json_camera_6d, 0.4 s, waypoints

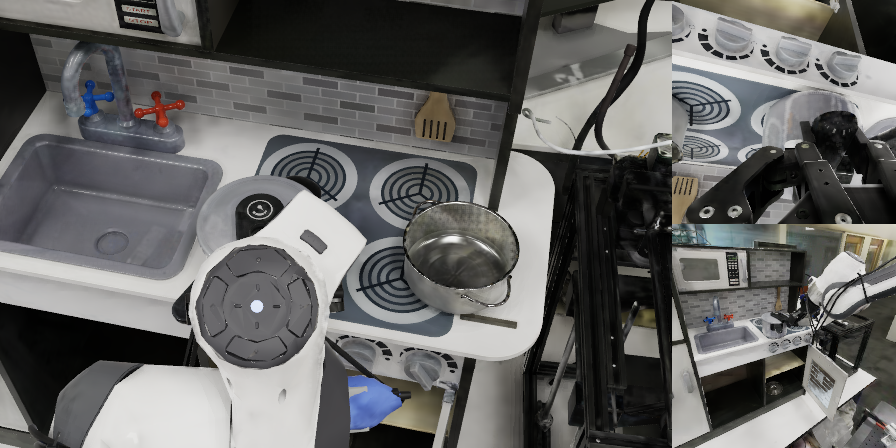R -65 74 846, -7 9 99, -99 8 -7, 29. Camera 776, 0 -65 -76
{"arm": {"position": [-0.065, 0.074, 0.846], "rotation": [0.083, 0.993, -0.083, -0.994, 0.077, -0.073], "gripper": 0.029}}

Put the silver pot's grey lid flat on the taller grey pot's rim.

{"arm": {"position": [-0.066, 0.072, 0.843], "rotation": [0.084, 0.993, -0.082, -0.994, 0.078, -0.074], "gripper": 0.000}}
